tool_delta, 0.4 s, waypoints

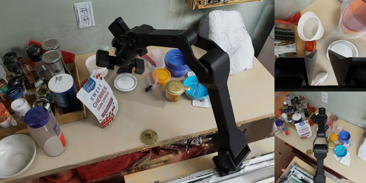R -92 634 627, -45 87 20, 89 42 17, 30. Camera 712, 0 77 64, 100 0 0

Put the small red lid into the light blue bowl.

R495481523507496497500
